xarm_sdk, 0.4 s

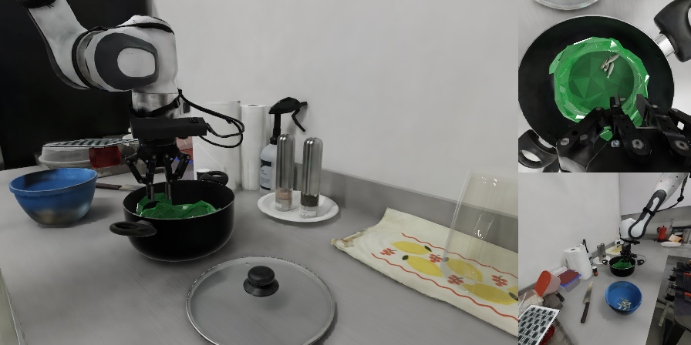R 544 8 121, -2 1 -100, -96 29 2, 30. Camera 239 -596 368, 68 68 -29, 71 -70 2
arm.set_servo_cartesian([544.3, 7.6, 121.0, 178.8, 0.4, -107.1])
arm.set_gripper_position(289)

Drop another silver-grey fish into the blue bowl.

arm.set_servo_cartesian([560.0, -9.7, 104.4, 179.7, 0.0, -105.9])
arm.set_gripper_position(291)
